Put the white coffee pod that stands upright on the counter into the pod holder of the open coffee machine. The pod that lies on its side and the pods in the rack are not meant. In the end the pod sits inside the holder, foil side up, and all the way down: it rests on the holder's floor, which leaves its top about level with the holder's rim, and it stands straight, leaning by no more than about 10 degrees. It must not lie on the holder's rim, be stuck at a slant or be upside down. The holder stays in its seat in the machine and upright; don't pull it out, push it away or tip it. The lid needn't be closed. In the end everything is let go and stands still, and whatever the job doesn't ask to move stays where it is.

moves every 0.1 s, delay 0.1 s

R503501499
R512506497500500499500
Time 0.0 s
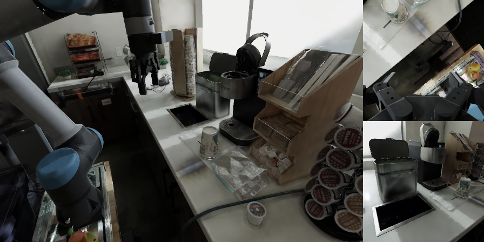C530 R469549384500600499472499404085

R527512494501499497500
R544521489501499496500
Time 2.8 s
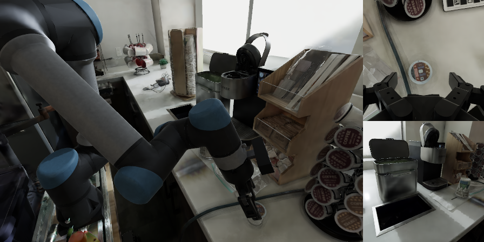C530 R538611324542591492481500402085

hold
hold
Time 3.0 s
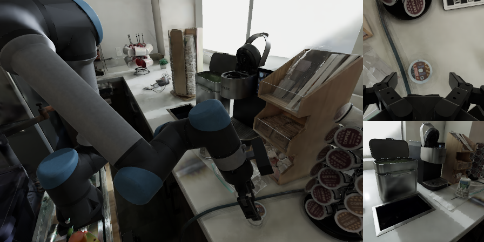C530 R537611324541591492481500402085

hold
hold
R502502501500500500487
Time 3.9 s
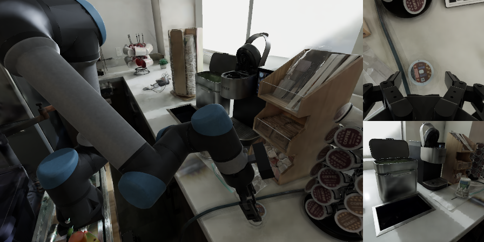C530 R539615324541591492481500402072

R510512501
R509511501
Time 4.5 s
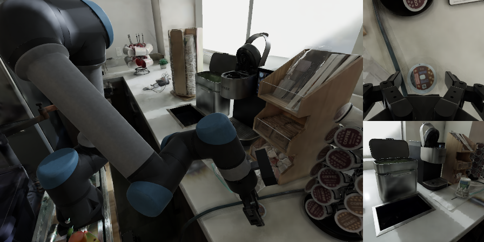C530 R541620324541591493482500402072

R504500501500500500460
R503499501
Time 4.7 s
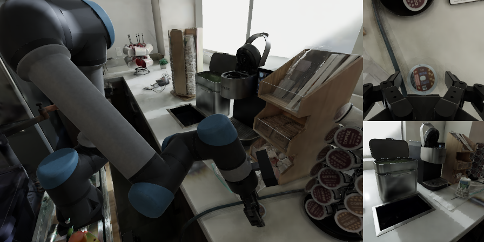C530 R541621324541591493482500402069

R502499501500500499460
R502499501500500499460
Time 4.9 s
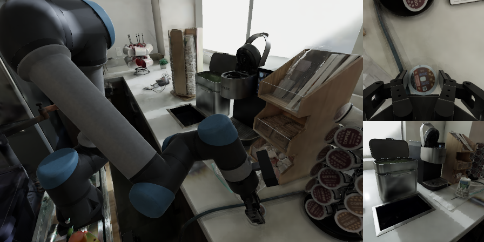C530 R542621324541591493482500402044

R501499500500500499463
R501499500500500500467
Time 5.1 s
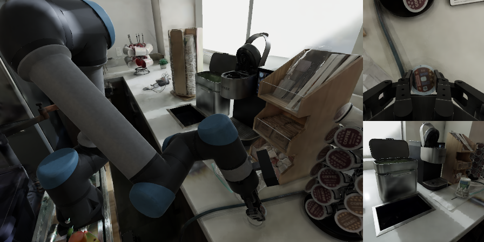C530 R542620324541591492482500402034

R500500500500500500467
R500500500500500500467
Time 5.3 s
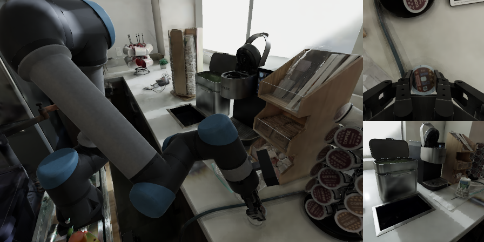C530 R542620324542591492482500402034

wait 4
R500494500
R500488500
R500487500
R500482500
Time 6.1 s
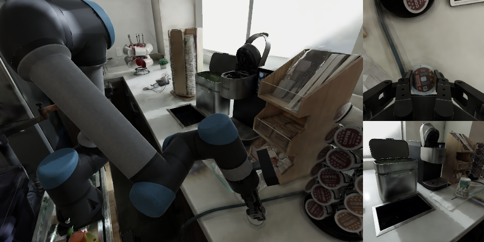C530 R542620324541591493482500402034

R500479500
R500477500
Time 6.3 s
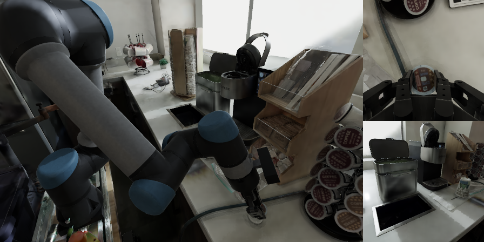C530 R542618324541591493482500402034

R500481500
R500485500
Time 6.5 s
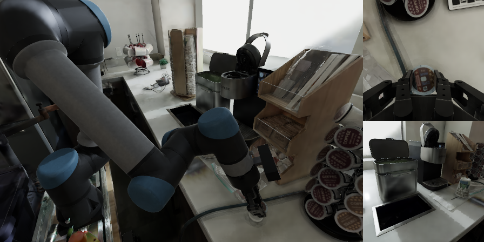C530 R542615324541591493482500402034

R500490500
R501493500
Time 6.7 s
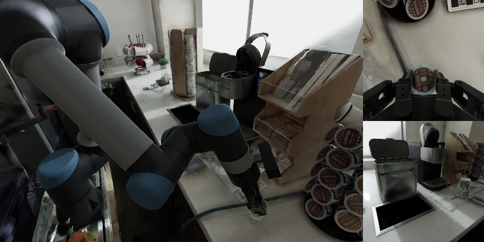C530 R542614324541591493482500402034

R501495500
R501495500
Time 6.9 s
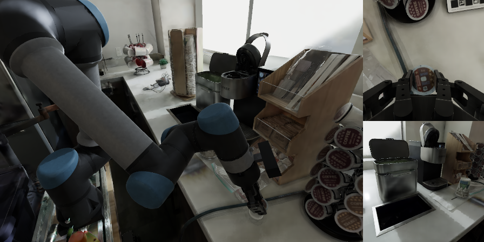C530 R542614324541591493482500402034

R501496500
R500497500
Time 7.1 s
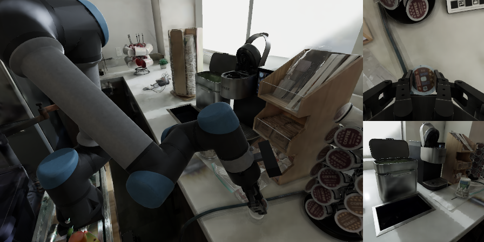C530 R542613324541591493482500402034

hold
hold
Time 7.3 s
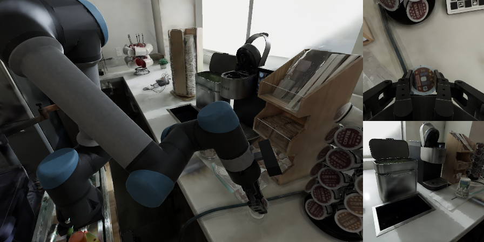C530 R542613324542591493482500402034

hold
hold
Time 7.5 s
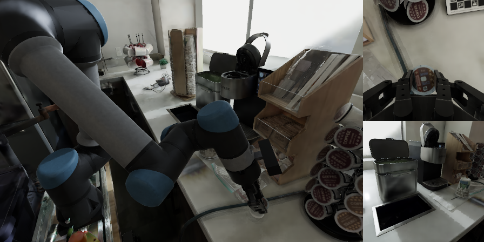C530 R542612324542591492482500402034

hold
R502497506500499500490
R508483523500495500490
R514463550500490500490
R519437582500484500490
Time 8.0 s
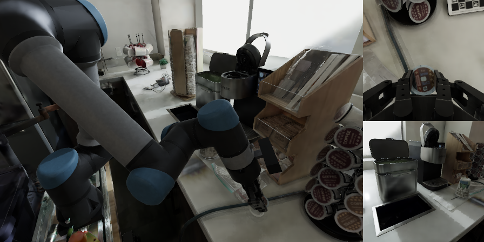C530 R543611326542591493483500401034

R516412616500478500490
R511424599500481500490
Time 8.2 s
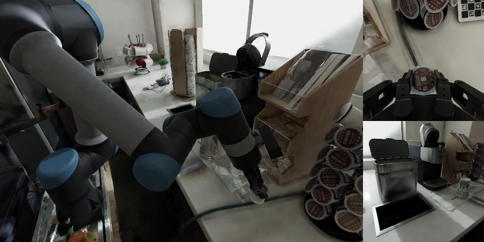C530 R546603338542591496491500400034

R500408620500478500490
R496431590500484500490
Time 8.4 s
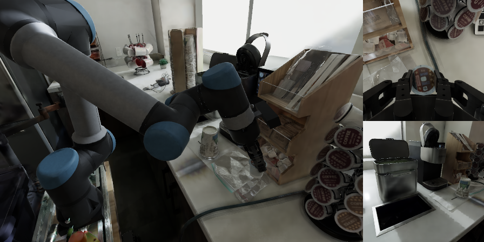C530 R547595348542591499498500400034

R482413612500480500490
R483432585500484500490
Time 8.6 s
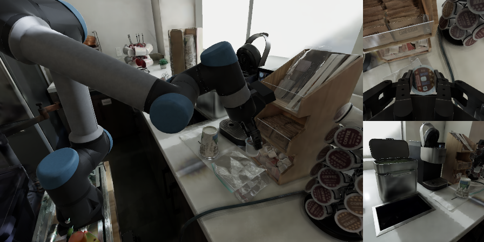C530 R547585361542591503506500400034

R466413607500480500490
R471433582500485500490
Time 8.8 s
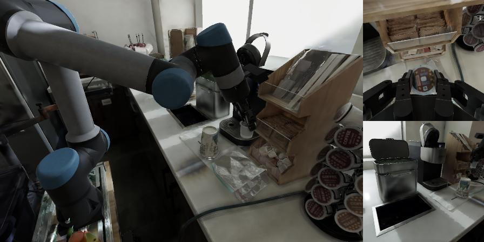C530 R545576373542591506513500401034

R453416599500481500490
R461436575500485500490
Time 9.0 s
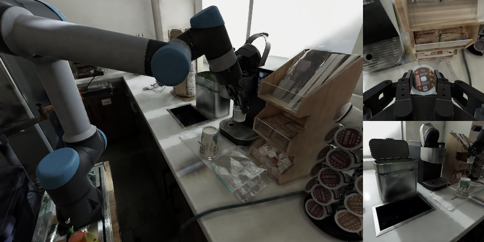C530 R542567384541591509520500402034

R444424585500482500490
R433420586500481500490
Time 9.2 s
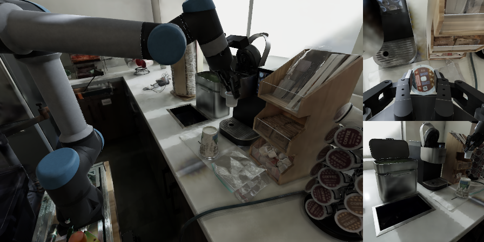C530 R537558395540591512527500404034

R443436568500485500490
R442439561500486500490
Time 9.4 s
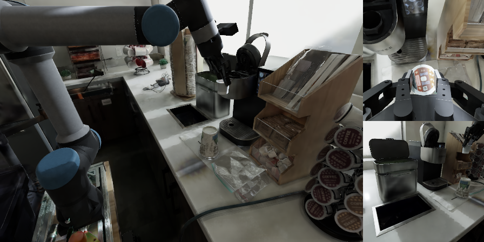C530 R530549405539591515534500406034

R452453545500489500490
R466467531500493500490
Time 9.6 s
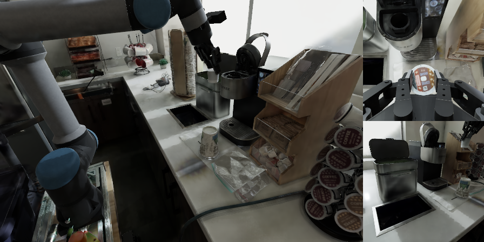C530 R523542412538591517540500408034

R478479519500495500490
R488489510
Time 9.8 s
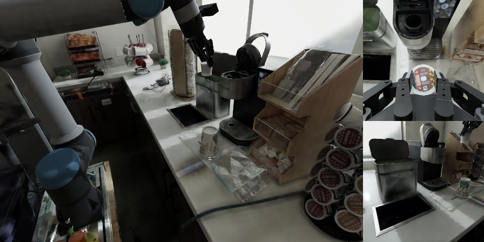C530 R518537417538591519543500410034

R495494505
R498497502
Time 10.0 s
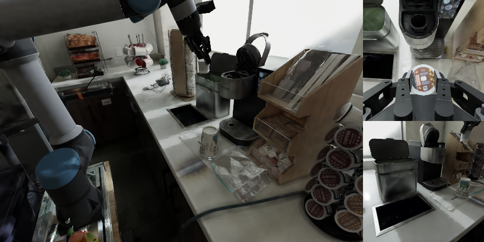C530 R516536418537591519544500410034

R499498501
hold
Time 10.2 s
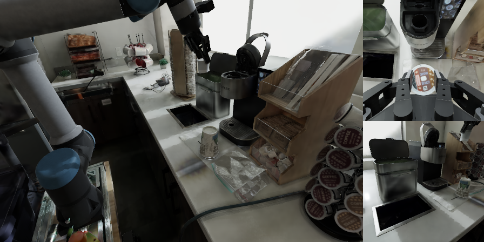C530 R516535419537591519545500411034

hold
hold
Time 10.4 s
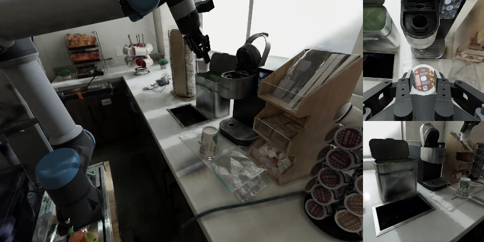C530 R516535419537591519545500411034

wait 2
R509501504
R530502515
R559507531
R587516548
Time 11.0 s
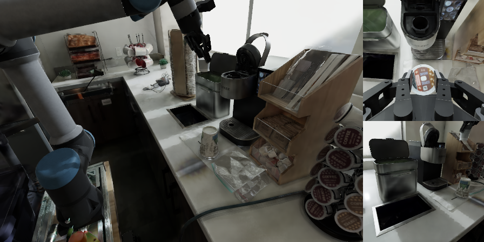C530 R519535421537591519545500411034

R604526560
R585524550
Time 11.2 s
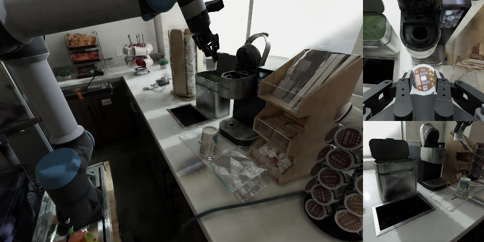C530 R527536425537591519545500411034

R580530551
R562528541
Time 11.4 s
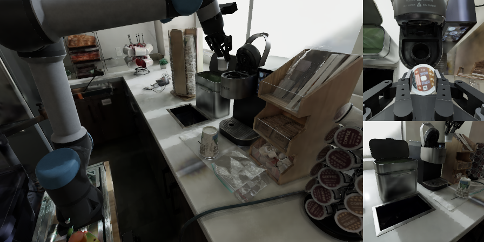C530 R539538431537591519545501411034

R544522530
R529516519
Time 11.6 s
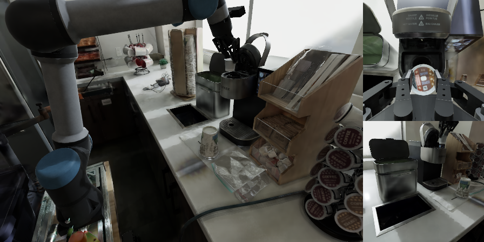C530 R547541436537591519545501411034

R516510511
R509507505
